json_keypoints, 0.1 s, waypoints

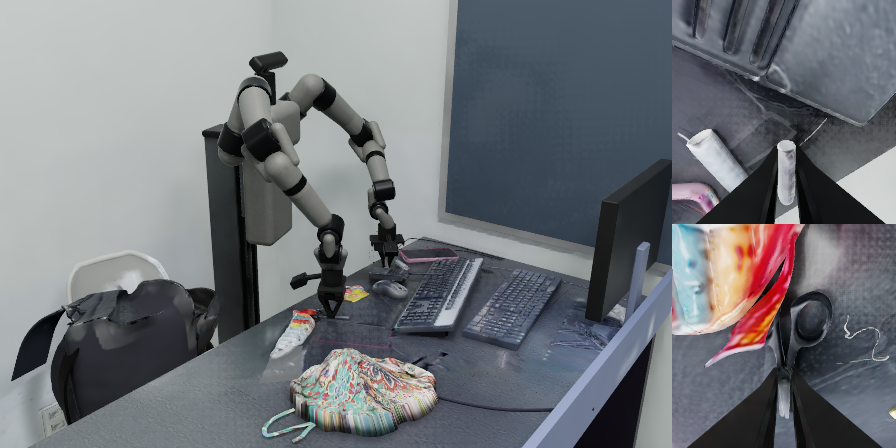R 284 -251 14, 0 -1 -100, -22 97 0, 11. L 330 110 14, 0 1 -100, -92 -40 0, 12. Camera 833 -1713 839, -32 88 -34, 94 35 0
{"right": {"points": [284.3, -250.7, 134.0, 287.6, -266.2, 14.1, 280.7, -236.4, 13.9]}, "left": {"points": [329.9, 109.0, 133.6, 315.0, 103.7, 13.5, 344.8, 116.7, 13.7]}}

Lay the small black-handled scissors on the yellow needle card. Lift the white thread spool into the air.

{"right": {"points": [284.0, -250.4, 133.6, 286.4, -261.2, 13.7, 281.9, -241.7, 13.5]}, "left": {"points": [329.9, 109.1, 133.6, 319.2, 105.5, 13.6, 340.6, 114.9, 13.7]}}
